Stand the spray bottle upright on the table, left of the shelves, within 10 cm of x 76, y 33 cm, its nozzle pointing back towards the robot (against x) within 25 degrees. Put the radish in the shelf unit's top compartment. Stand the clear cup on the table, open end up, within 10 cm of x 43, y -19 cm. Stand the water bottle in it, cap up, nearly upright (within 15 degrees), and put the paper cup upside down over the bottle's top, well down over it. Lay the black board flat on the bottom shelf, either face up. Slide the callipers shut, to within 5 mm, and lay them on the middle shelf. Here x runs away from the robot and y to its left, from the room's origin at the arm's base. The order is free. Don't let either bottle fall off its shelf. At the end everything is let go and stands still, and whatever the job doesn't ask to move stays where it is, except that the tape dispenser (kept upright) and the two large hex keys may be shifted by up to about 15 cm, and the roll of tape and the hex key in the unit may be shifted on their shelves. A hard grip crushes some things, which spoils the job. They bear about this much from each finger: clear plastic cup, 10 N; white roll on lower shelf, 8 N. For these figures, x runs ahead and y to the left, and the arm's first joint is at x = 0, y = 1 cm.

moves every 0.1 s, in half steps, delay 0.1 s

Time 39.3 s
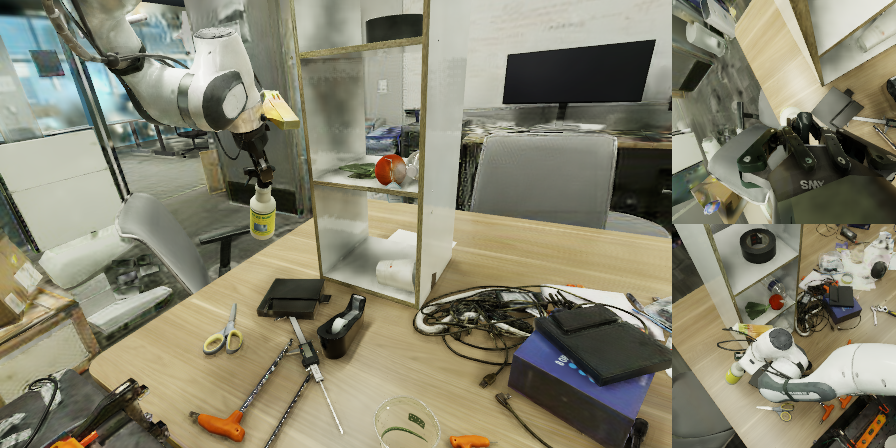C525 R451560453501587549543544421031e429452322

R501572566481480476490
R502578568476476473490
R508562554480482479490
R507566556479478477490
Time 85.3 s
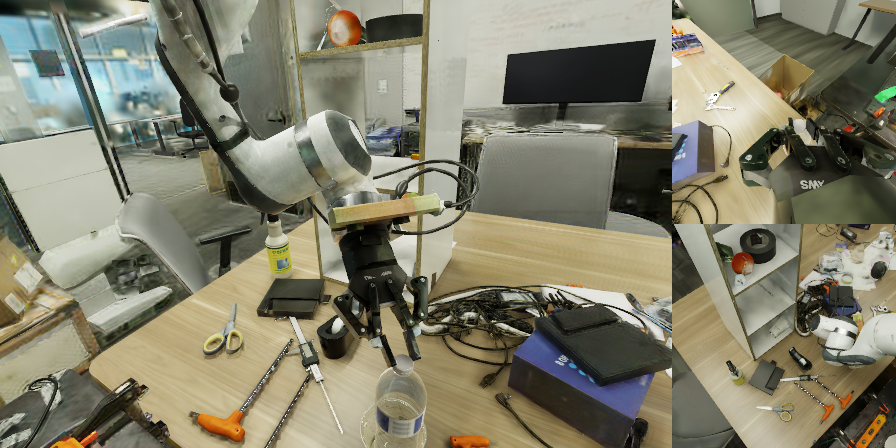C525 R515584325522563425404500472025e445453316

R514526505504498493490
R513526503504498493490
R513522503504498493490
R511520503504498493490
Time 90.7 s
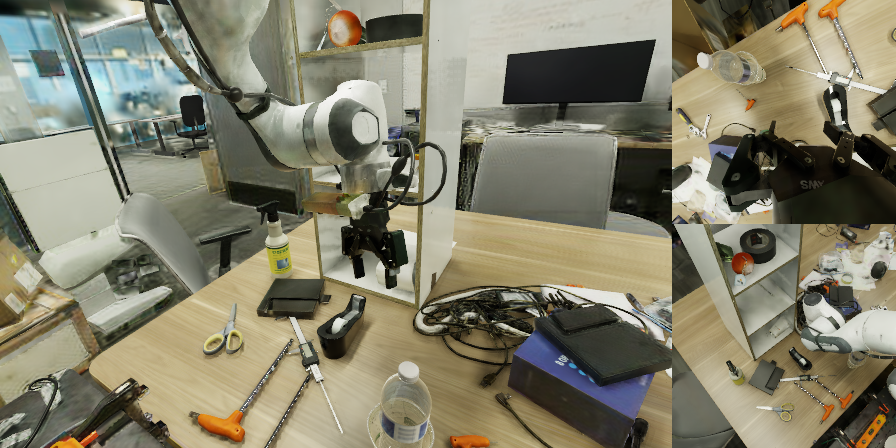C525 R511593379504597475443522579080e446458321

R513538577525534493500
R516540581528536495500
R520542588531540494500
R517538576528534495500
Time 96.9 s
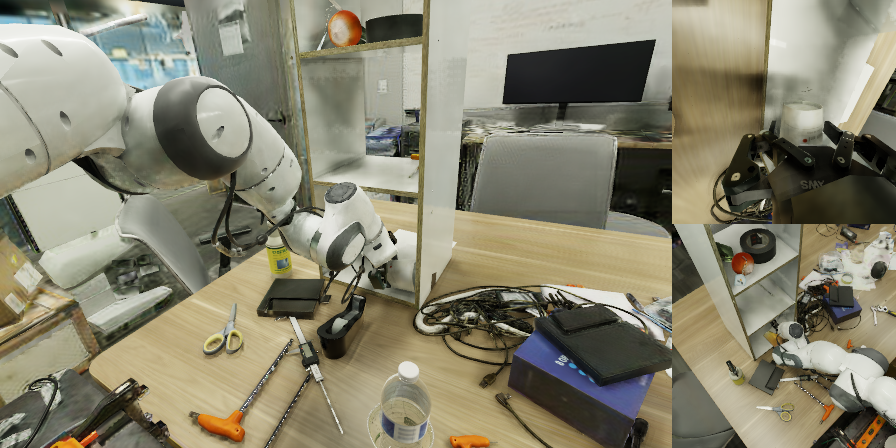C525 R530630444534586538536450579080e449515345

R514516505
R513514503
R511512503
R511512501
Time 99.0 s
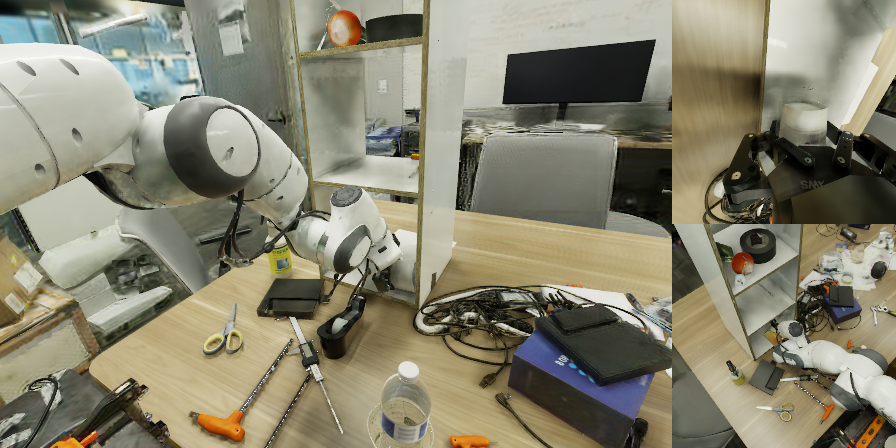C525 R532632445534586538535451580075e451519344

R497502497
R499502496
R499500496
R499500496
R499500496
R499500496
R499500496
R488482478
R477464463
R478464466
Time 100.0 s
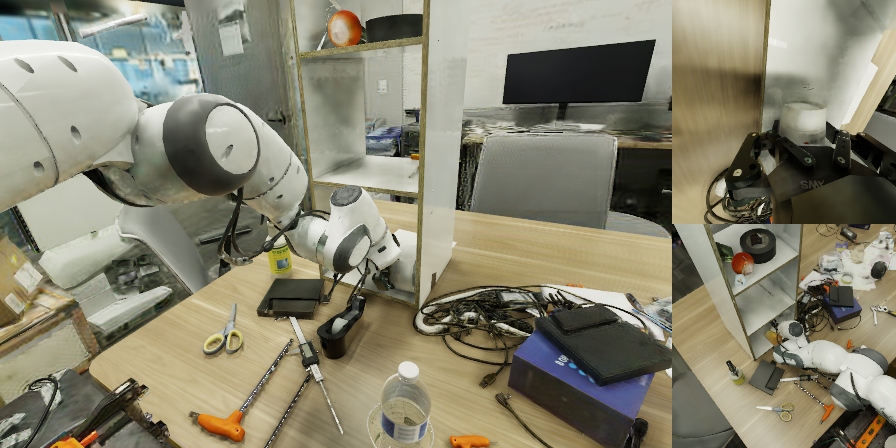C525 R531632444534586538535451580072e451518344

R484468478
R491474488
R496482495
R502486499
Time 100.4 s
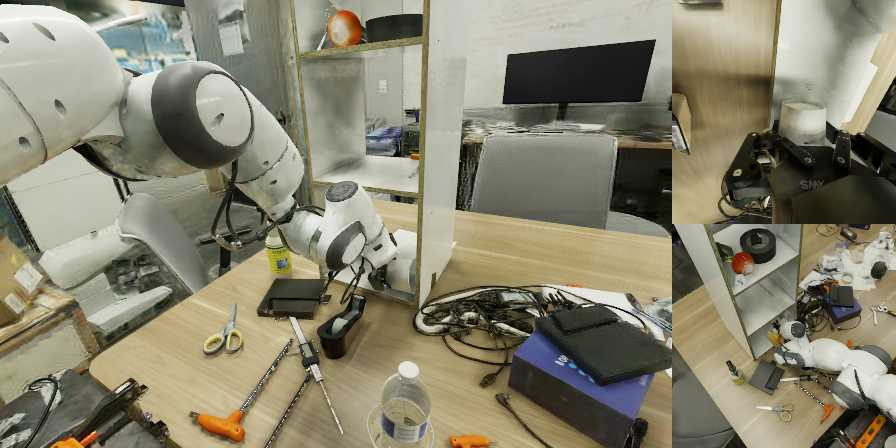C525 R528629440533587537537452580072e450511345

R504490501503496495500
R505492503
R503494503
R505496503
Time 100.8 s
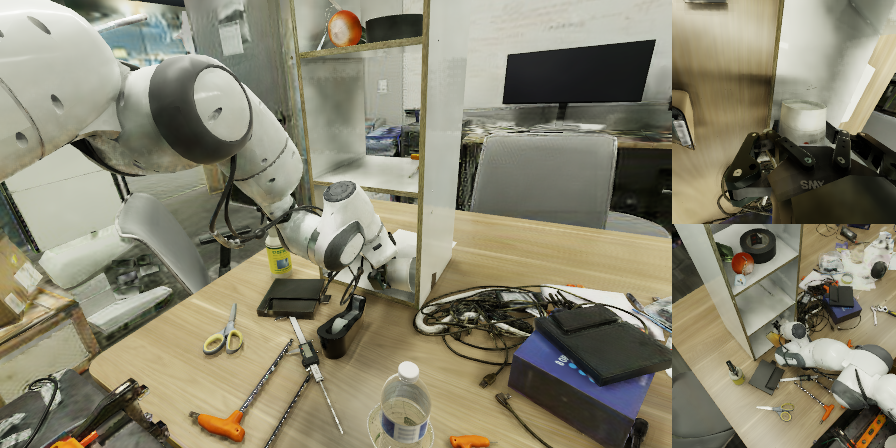C525 R528628440534586538535451580072e450509345

R505496503
R502498501
hold
hold
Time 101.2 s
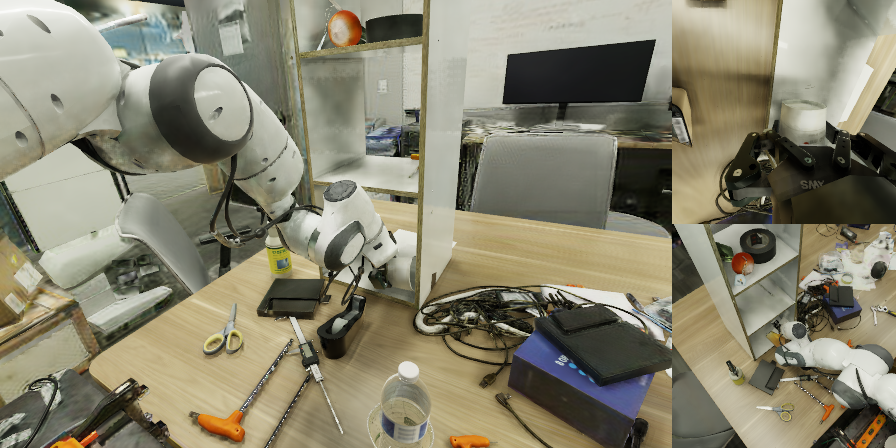C525 R529628440534586538534451580072e451509345

hold
hold
hold
hold
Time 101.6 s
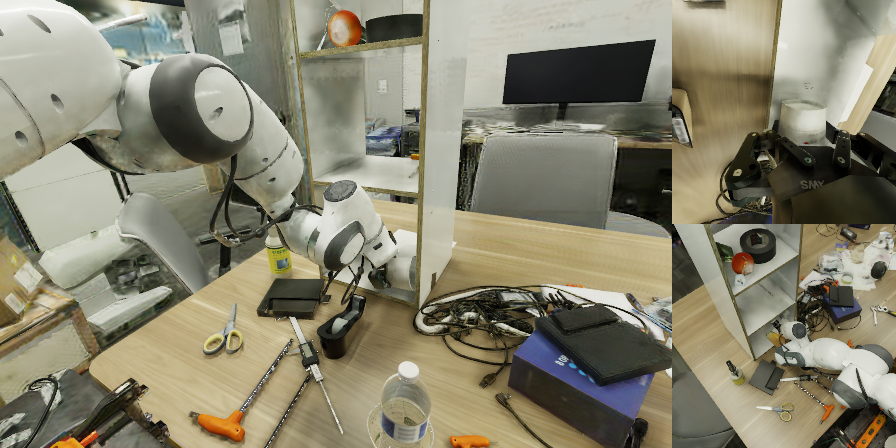C525 R529628440534586538534451580072e451509345

R480476479
R459452455
R438430434
R424416419495498504500
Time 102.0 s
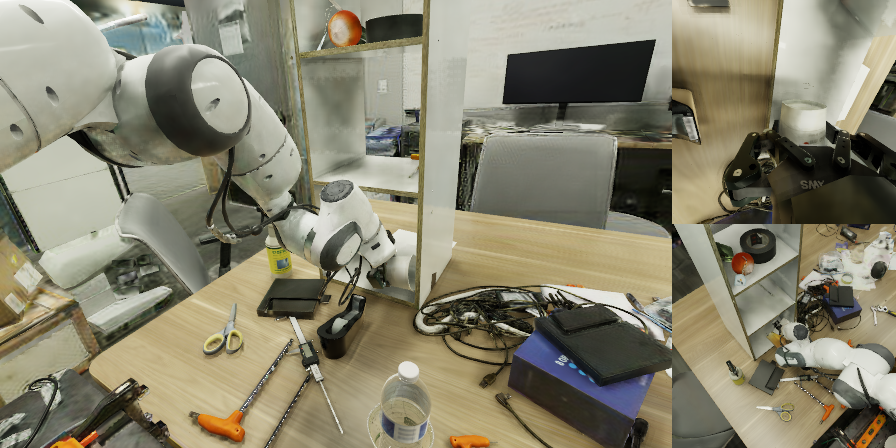C525 R527625438535585540534449579072e450505344

R427420414484490511500
R437428413473482516500
R453436411465474522500
R465444408459470526500
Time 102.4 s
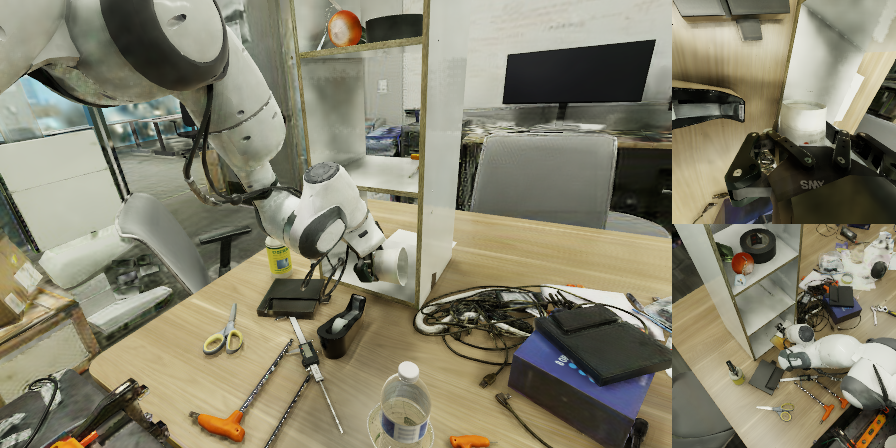C525 R518615430530588537531455584072e448488341

R479446400458468528500
R488446394456468529500
R493448390458470528500
R495448391459470526500
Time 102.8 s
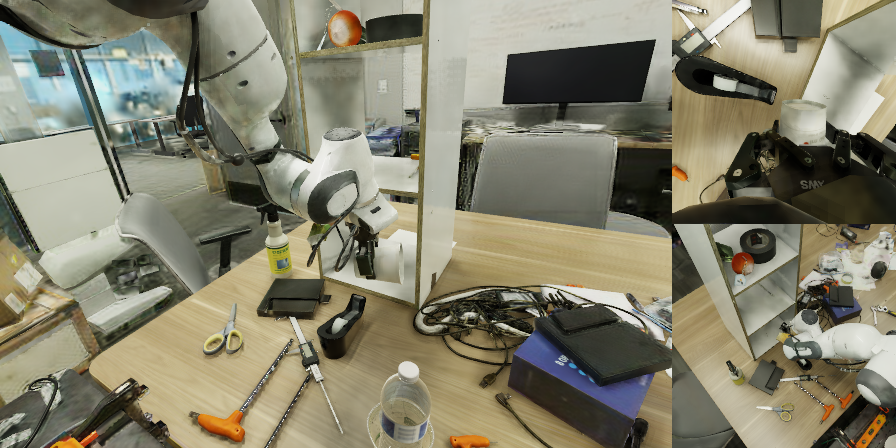C525 R515608418512597522521476595072e449475334

R497460414470478519500
R501462413470480519500
R502462408468480519500
R506466415471482516500
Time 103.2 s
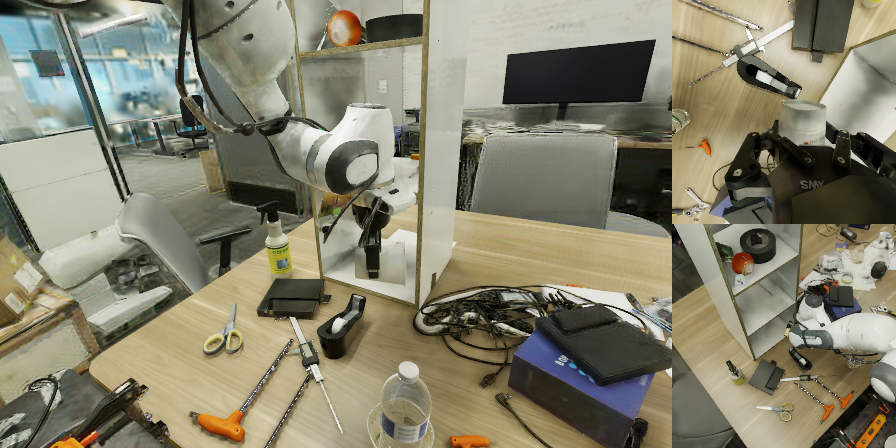C525 R513601406499600508510492599072e451468328

R516460413471482516500
R519456410470480519500
R522458415471482516500
R526456414469482517500
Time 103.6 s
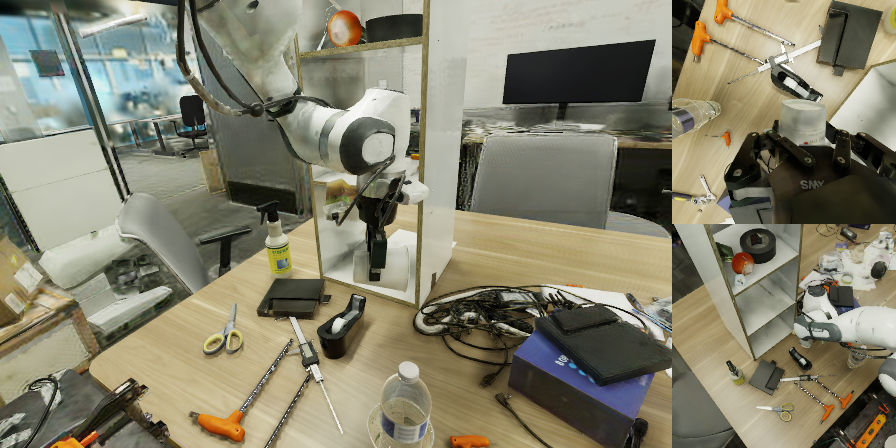C525 R512596395488599495499504600072e452464324

R529454409467482517500
R529458415469484517500
R532456412469482517500
R535454408467480517500
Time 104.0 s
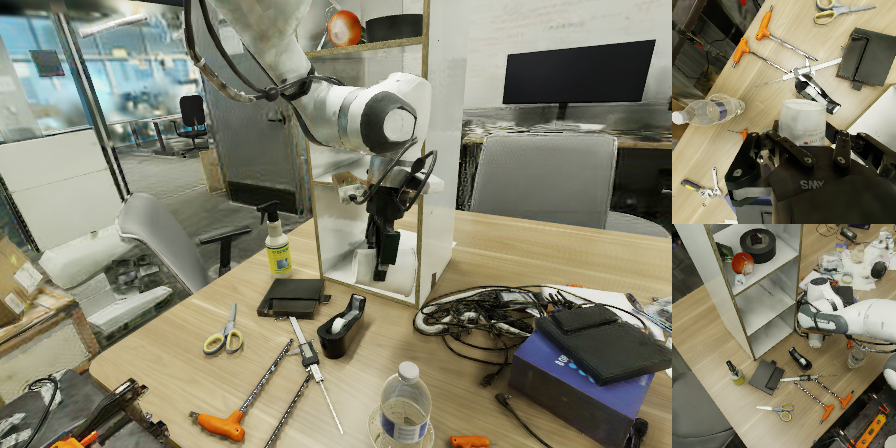C525 R511590383477596482488515598072e454463321

R535458414469482515500
R536458411469482515500
R537458407467480515500
R538464417468484513500
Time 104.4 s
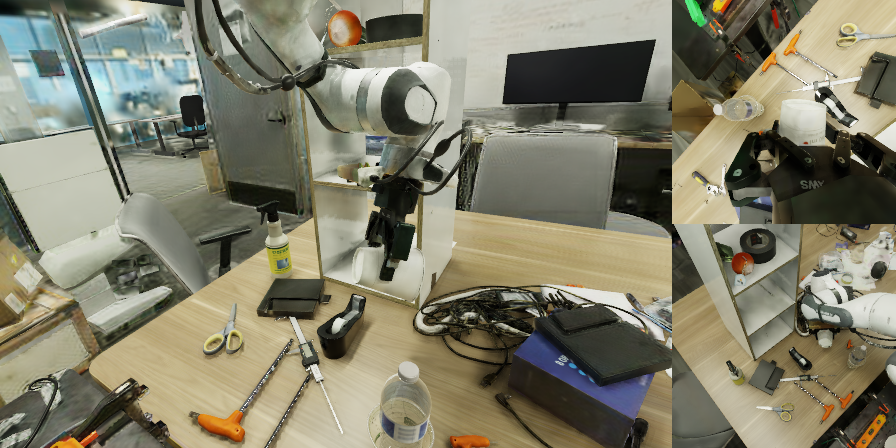C525 R511584372469590469474523594072e456463319

R540464417467482515500
R540464412465480518500
R542472424468482513500
R542472420467480515500
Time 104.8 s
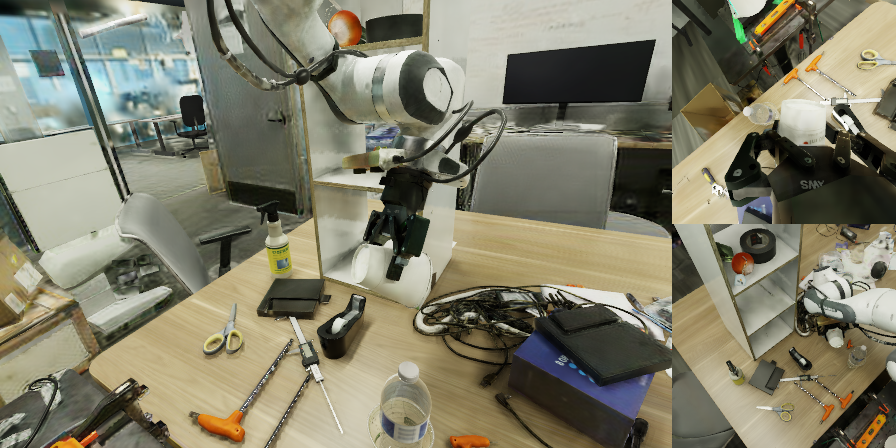C525 R511577361463582456461529587072e458464319

R541466414464478518500
R539474431468484513500
R541472431466482513500
R542468424465478518500
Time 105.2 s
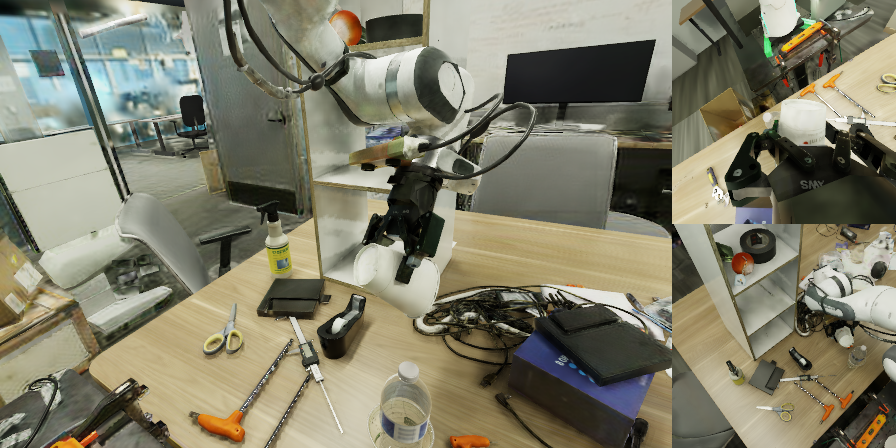C525 R511572351459572444448532579072e461467320

R540464417460472521500
R539464415459470524500
R538468419459470524500
R536470426459468526500
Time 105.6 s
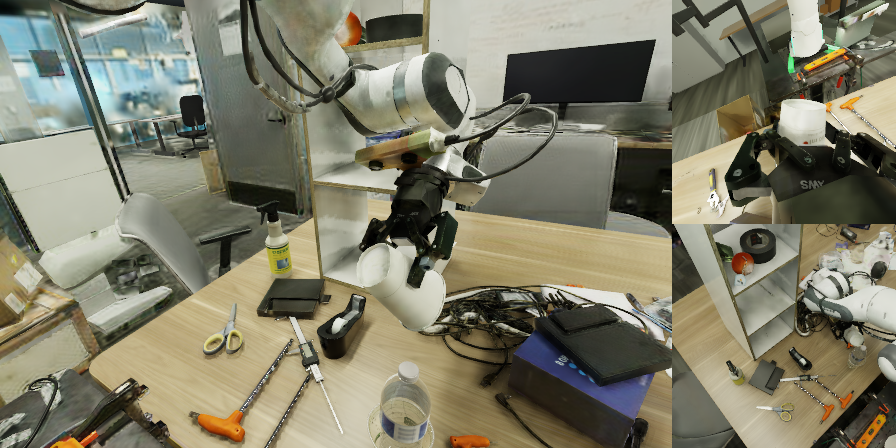C525 R512567340458557429432532566072e462471322

R534474435459468526500
R532476442459466524500
R530480450461466523500
R528482457461464523500
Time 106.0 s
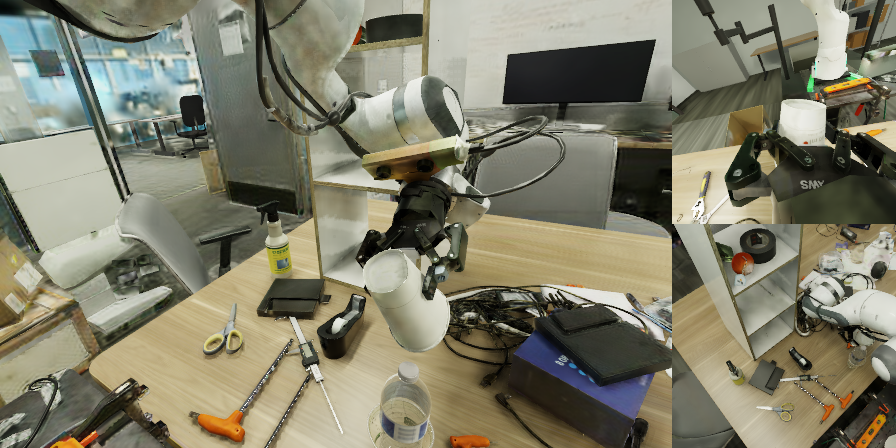C525 R513564330462538416417525549072e464476325

R527488464463464525500
R526492466463462525500
R525500470465462522500
R522504475466464520500
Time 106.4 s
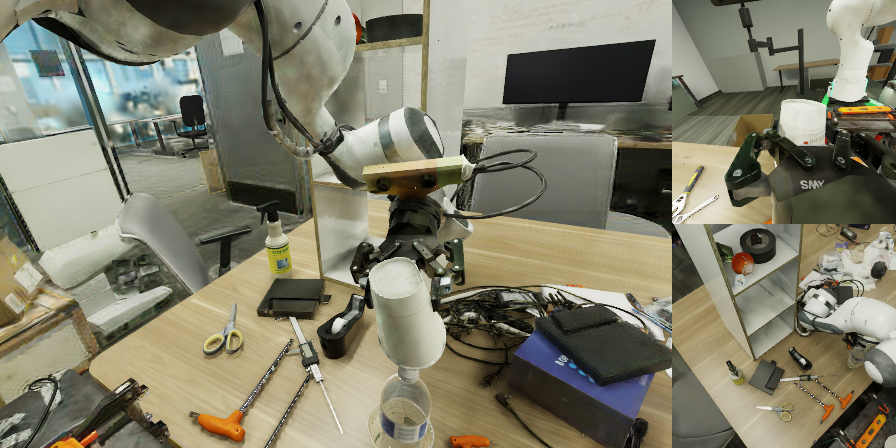C525 R513564325472521406406513531072e463481328

R522500482470470512500
R524500487474474509500
R526498491477478506500
R527498493479478506500
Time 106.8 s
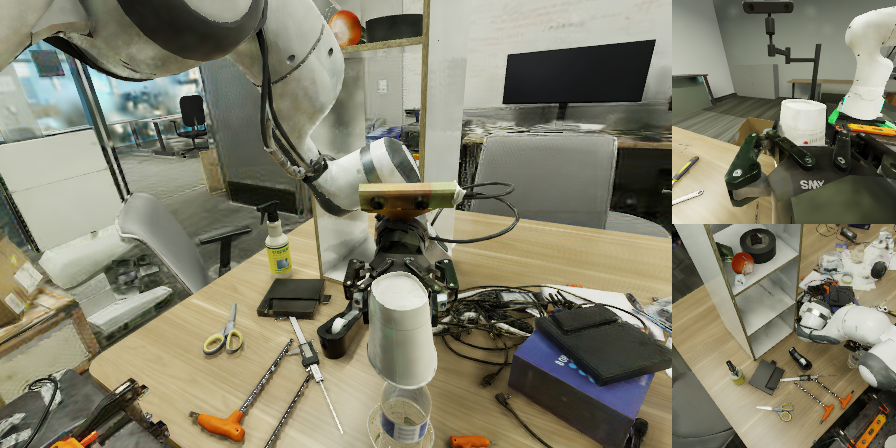C525 R513567322484509402401502517072e462485331

R527500493478478504500
R526496495481482499500
R524492498484486494500
R527488499487490489500
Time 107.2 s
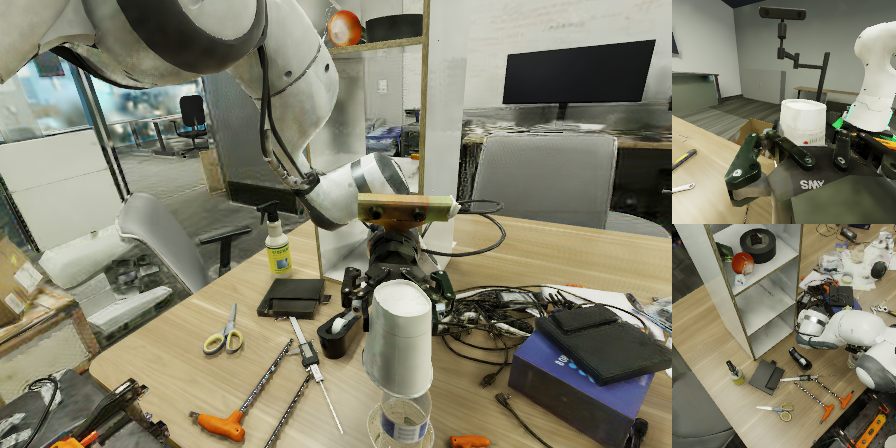C525 R513569322490503401401494510072e461486333

R527484499490492486500
R527484499490492486500
R527484499490492486500
R520486499491494488500
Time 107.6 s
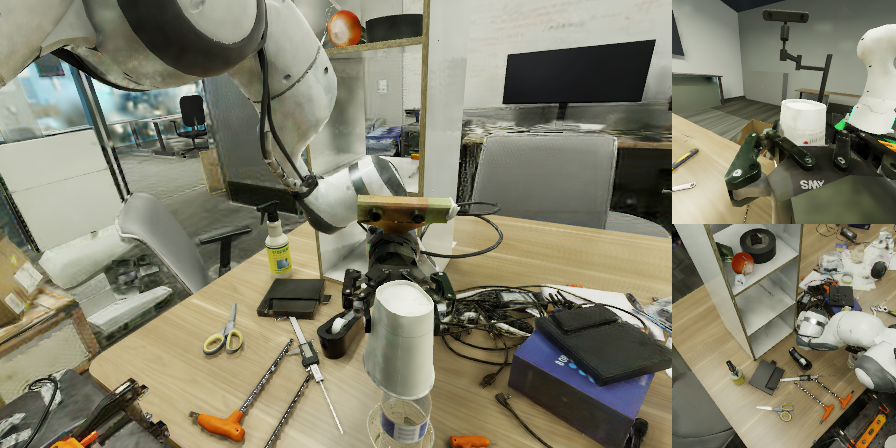C525 R514569321492502400400494507072e461487333

R513492501493496489500
R507498502495498491500
R503502503498500492500
R501502504
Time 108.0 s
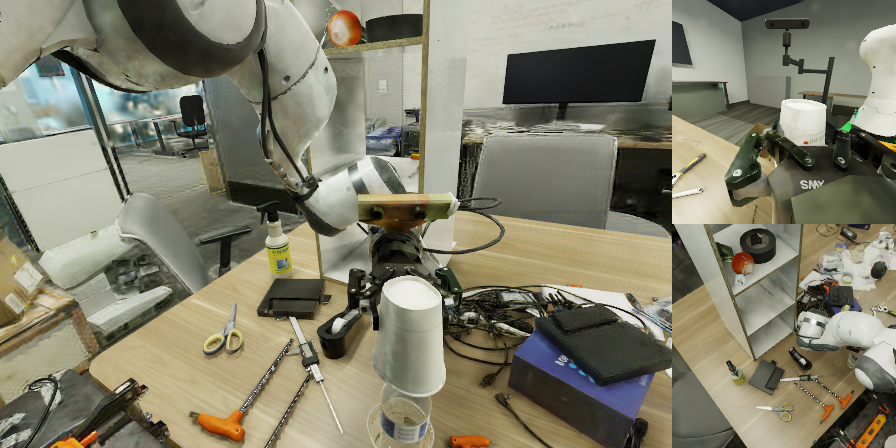C525 R516567321495499400400498505072e460487333

hold
hold
hold
hold
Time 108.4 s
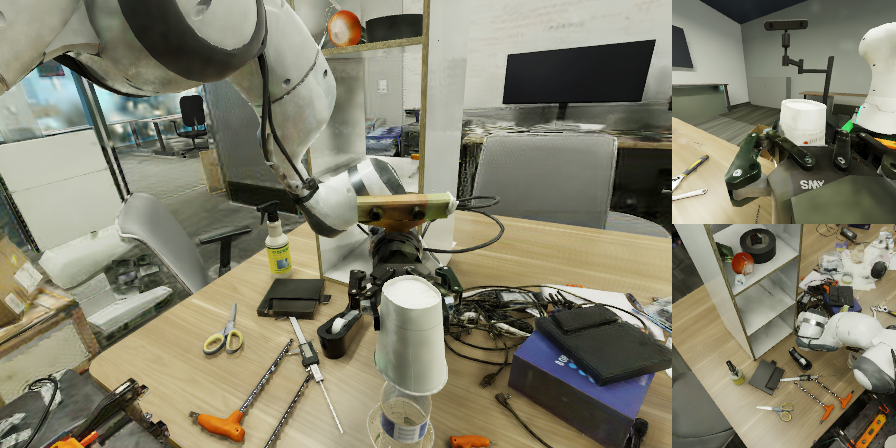C525 R516567321495498400400500505072e460488334

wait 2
R494522500
R487540499
R490562501
R490578501
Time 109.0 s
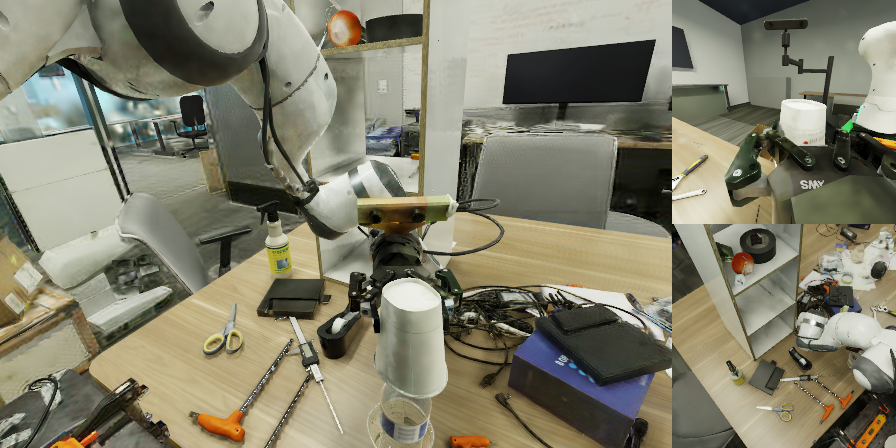C525 R516569321495498400400500505072e461490334

R495588504
R497590505
R500570506506502500500
R500564506506502500500
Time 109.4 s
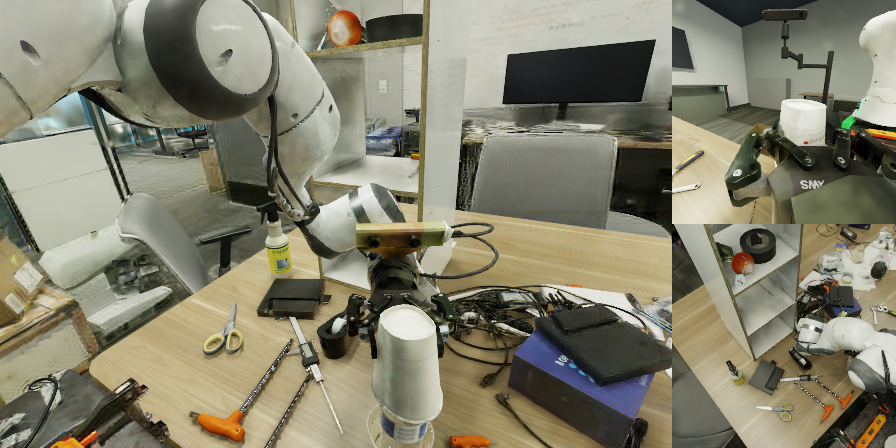C525 R515579321495496400400499505072e462497336

R500556506508502500500
R500552506508502500500
R499548504508502500500
R499540504508502500500
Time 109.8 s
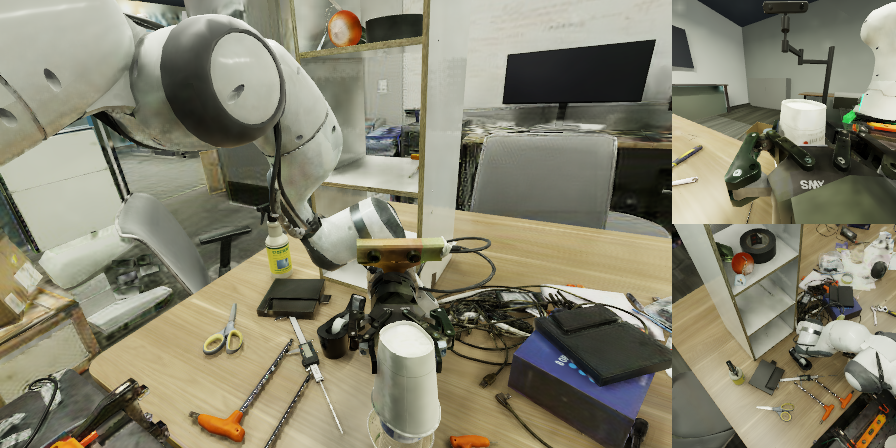C525 R515585321495495400400499505072e462503337

R501536504508502498500
R501536502508502498500
R501532502508502500500
R498534501508502500500
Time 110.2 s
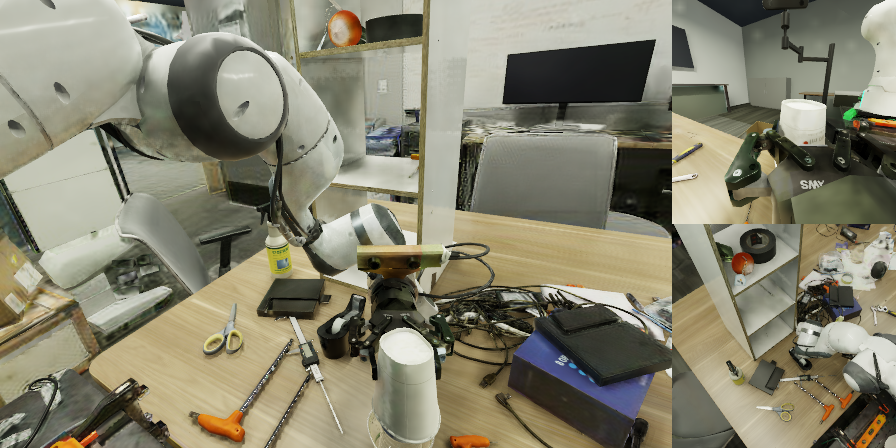C525 R515588321495495400400500505072e462505337

R498534501508502500500
R500532500508502500500
R500528500508502500500
R500524500508502500500
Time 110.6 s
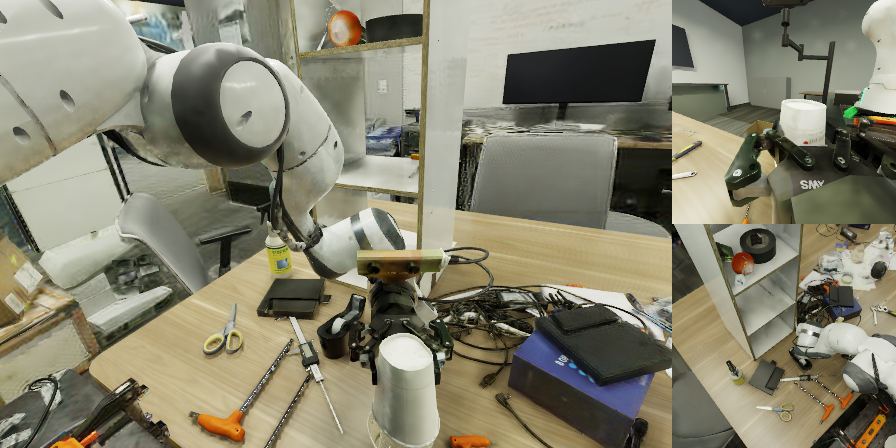C525 R515590321495495400400499505072e463507337

R500520500508502500500
R500518500508502500500
R500514500506502500500
R499508498
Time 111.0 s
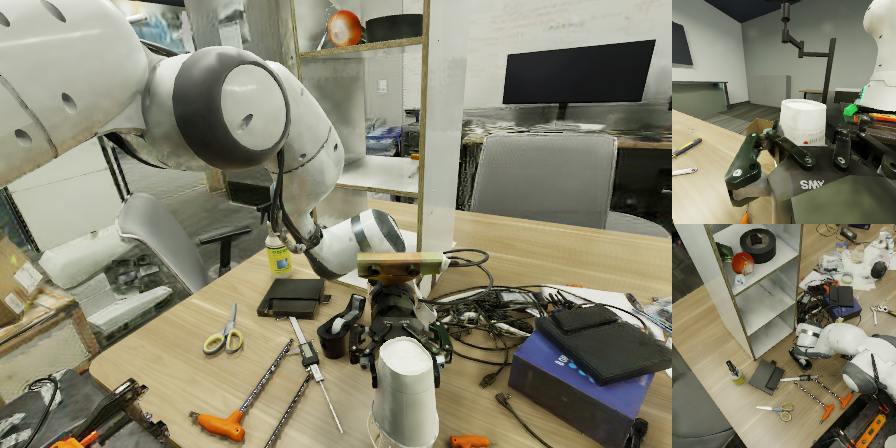C525 R515592322495498400400499505072e463508337

R499504498
hold
hold
hold
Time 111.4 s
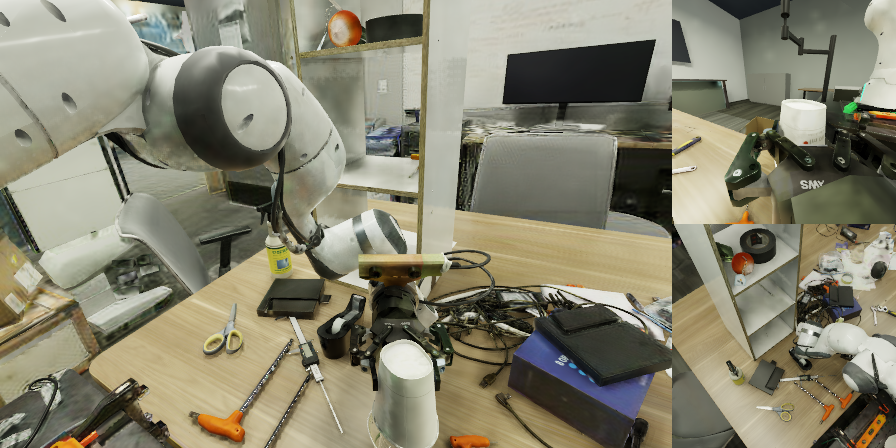C525 R515593321494499400400499506072e463508337

hold
hold
R498498501500500500508
R498498501500500500508
R498498501500500500506
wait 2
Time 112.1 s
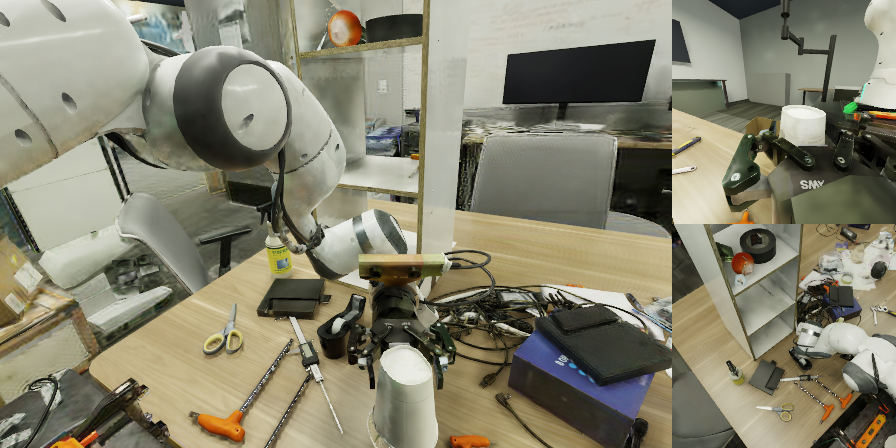C525 R515593321494499400400499506080e463508337

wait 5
R500498529
R503500557
R504500582
R503502596
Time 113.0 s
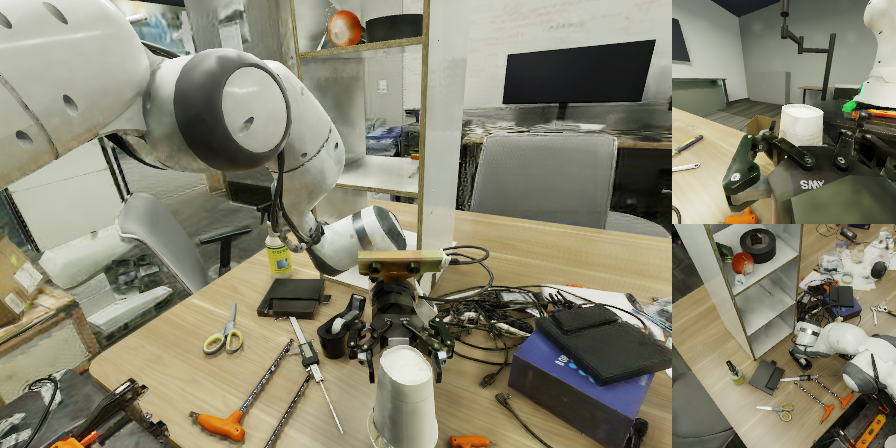C525 R515592325494501400400500506080e462509337

R499510589500504494475
R496520578506506486475
R486528556514510475478
R478530541520514466487
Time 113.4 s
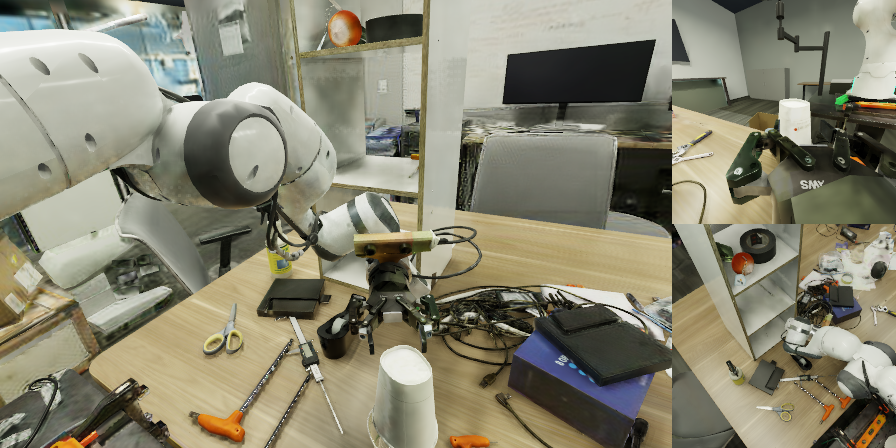C525 R515593337494505400400505507063e460518339

R460534529524518460500
R453540525530516457500
R436542517532516458500
R422540509531518461500
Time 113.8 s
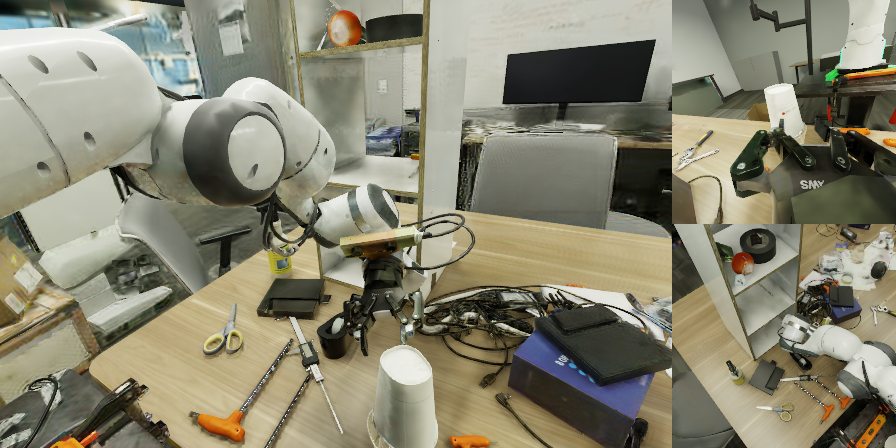C525 R510600344488521403404523517055e460516339

R411536501529518463500
R406536497530518465500
R424524488522512473500
R424522488522512475500
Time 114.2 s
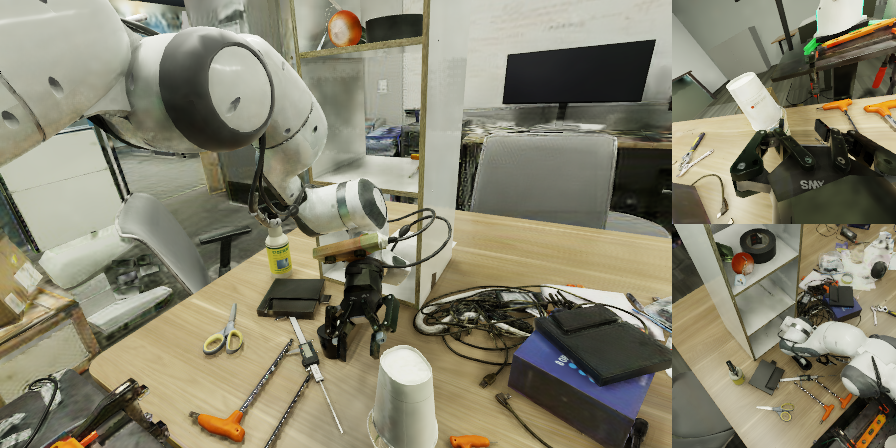C525 R499608348485540409413537531055e458501339

R421526492524512475500
R432524494521510478500
R428524501523512477500
R426526510525512477500
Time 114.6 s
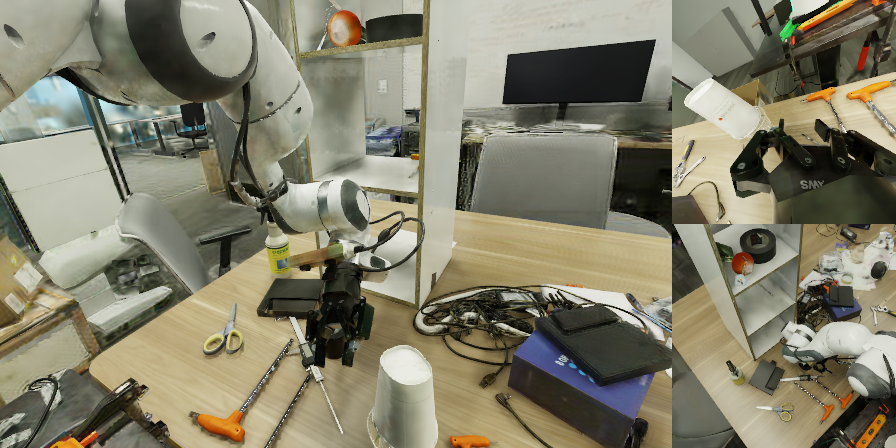C525 R488613350484552416421543543055e456490337

R438522507521510480500
R438520517523512479500
R439520529529514478500
R453514525524512481500
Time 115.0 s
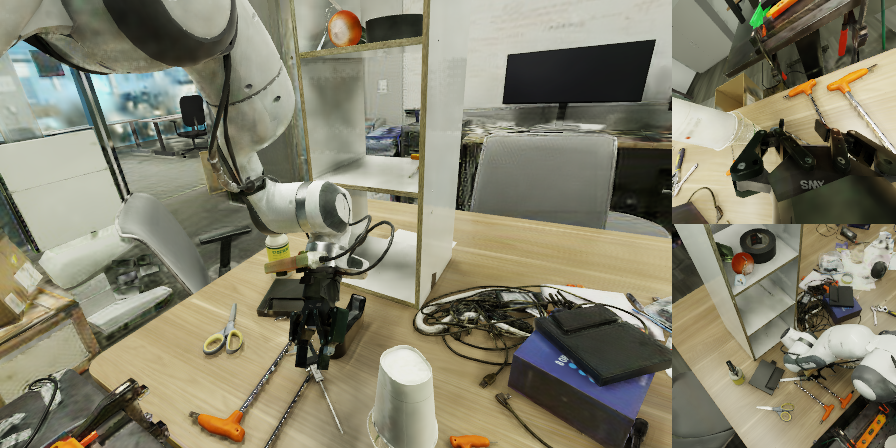C525 R479618355484565425430546554055e453482336

R456508535524514481500
R459508548528516480500
R468506544524514483500
R475502552525514485500
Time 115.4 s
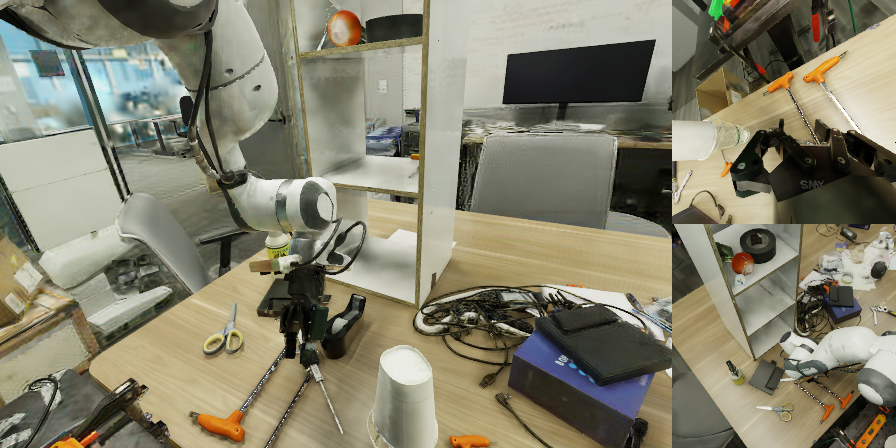C525 R472621363485576437440544567055e450477335

R480498563525514485500
R486498564523514485500
R493494572524514487500
R500492577522516488500
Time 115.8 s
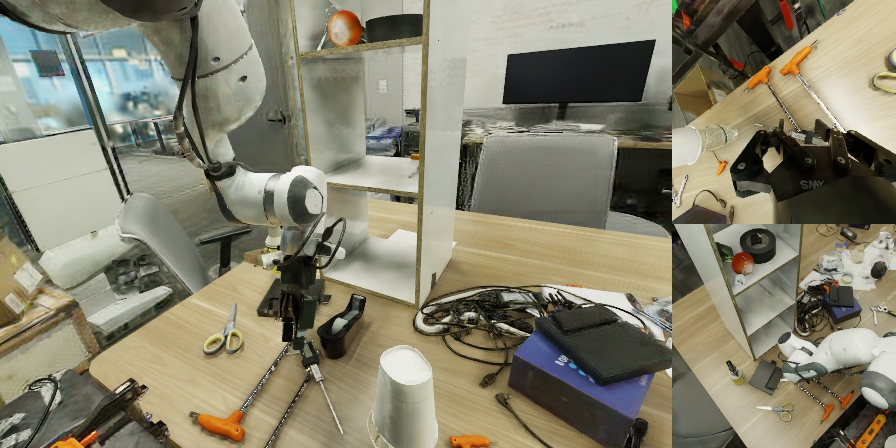C525 R469621374486585449450538578055e448474334

R506490583524516487500
R507492562516512491500
R514492567515510494500
R518492574515512494500
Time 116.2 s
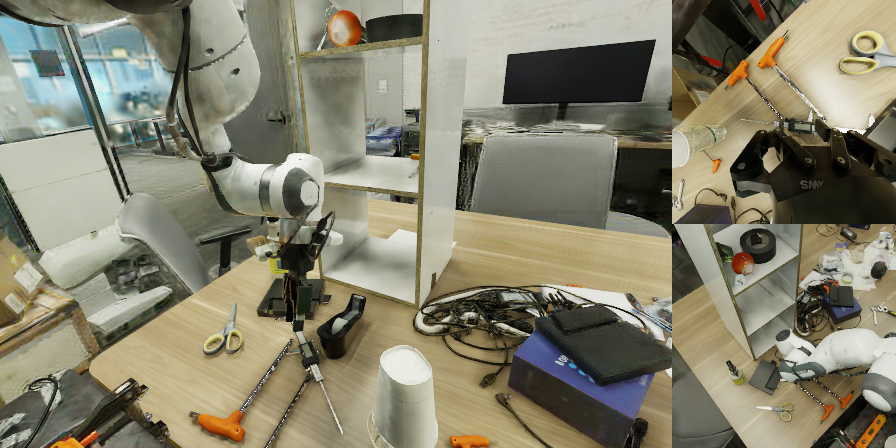C525 R469620386486591461460531586055e447473334

R524490587519514493500
R519496571515510494500
R522498575513512494500
R525500578513514494500
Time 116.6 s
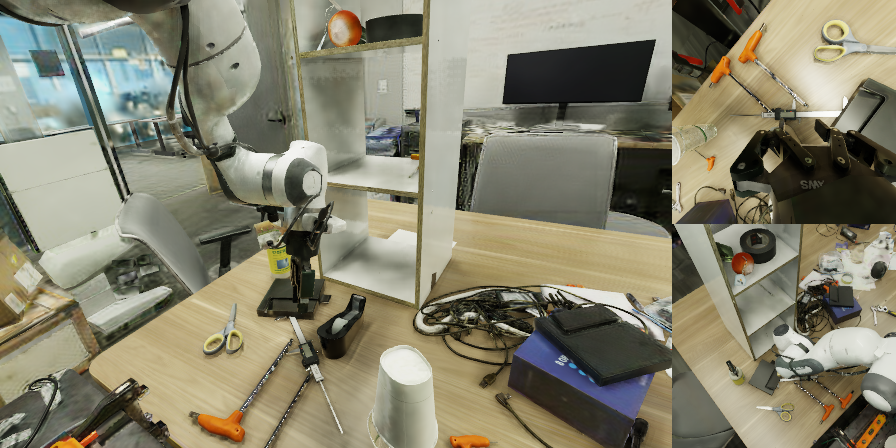C525 R471616397486594470469524592055e446473334

R531502591515516494500
R529508575513512494500
R531512576511512495500
R534516580514516496500
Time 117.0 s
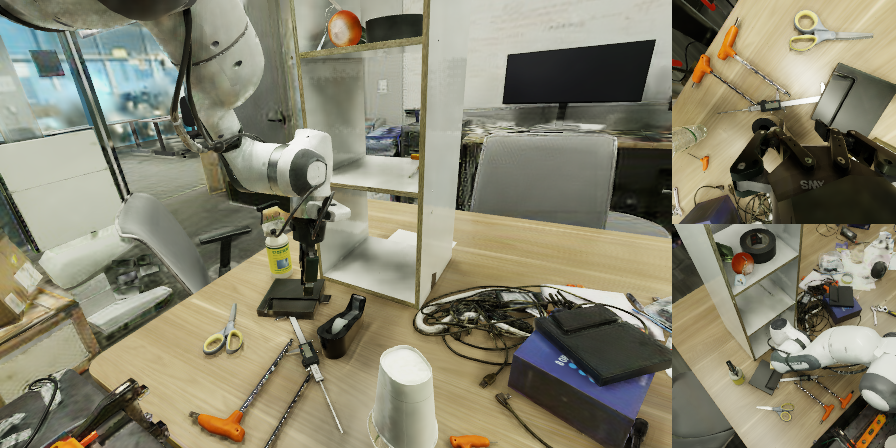C525 R475613408487597479479518596055e447474335

R539514591515518496500
R535518574512514497500
R536522571509516495500
R536526565509518495500
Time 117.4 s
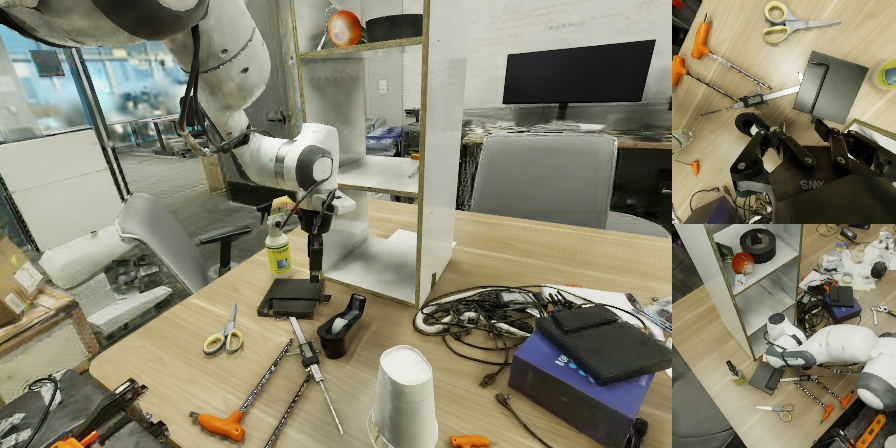C525 R478612419486598488490511599055e448478337

R536530563509518495500
R534530555509516495500
R528530540505510496500
R523534531503510497500
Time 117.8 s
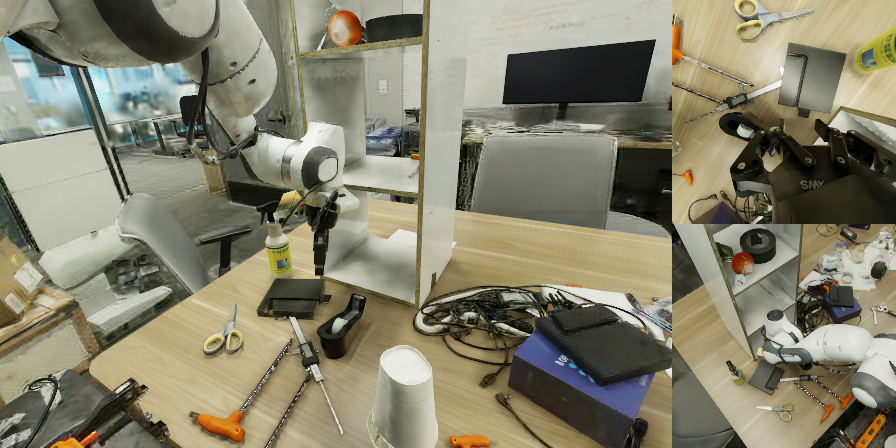C525 R482612427486599495501505600055e449482338

R521536525503512497500
R518538522503512497500
R517538518503510497500
R517538516503508495500
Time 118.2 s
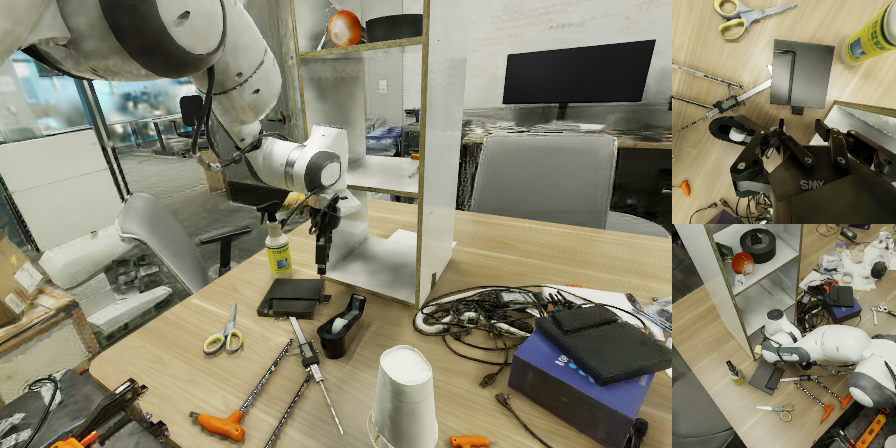C525 R483614431486599499510503600055e449485339

R516538514503508495500
R516536514503508495500
R513532511
R512526507
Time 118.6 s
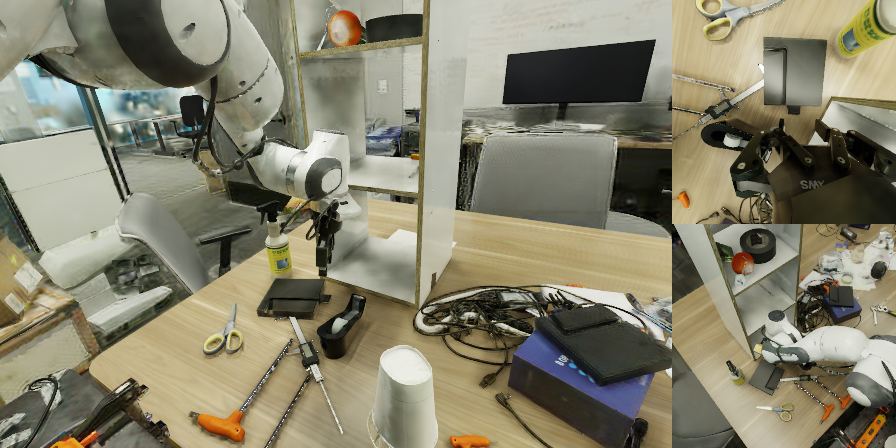C525 R484616433487599502516500599055e450487340

R509522504
R509520502497496497500
R509520502497496497500
R508522500497494497500
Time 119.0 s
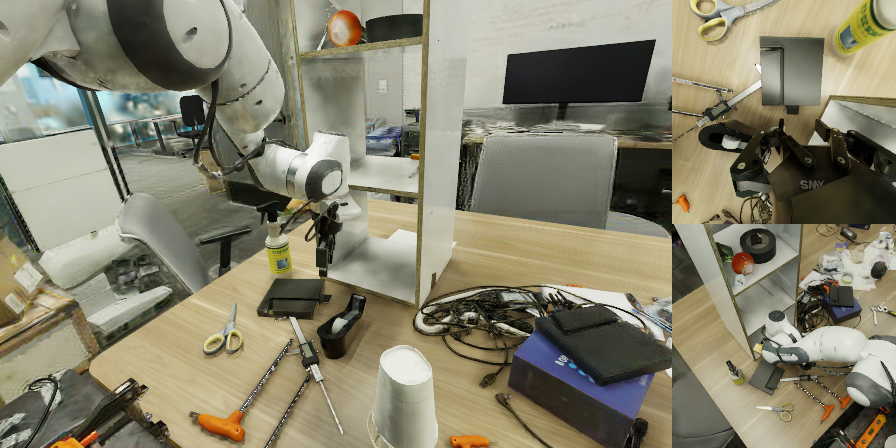C525 R485617434487599503518499598055e450488340

R506520500497494497500
R502516499
R502508499
hold
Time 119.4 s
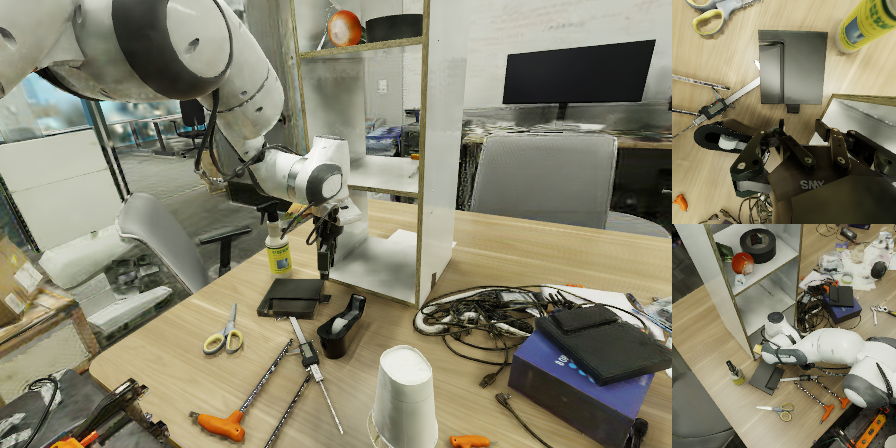C525 R485620434489599502517500599055e449490341

R501496498
R501494498
R499496496
R496496495
